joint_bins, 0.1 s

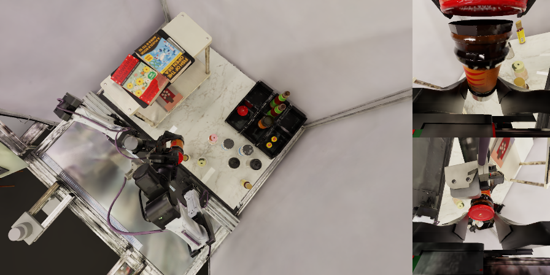R joints 74 67 105 -94 12 -51, 110 -139 349, 35 48 -81, 74 38 55, 66. L joints -80 80 43 38 -27 37, 168 -96 250, 60 -80 0, -65 -48 -59, 64. Camera 200 -243 1024, 9 9 -99, 64 -77 -1

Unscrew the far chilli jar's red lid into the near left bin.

128 127 127 129 128 128 149 128 129 128 128 128 128 137
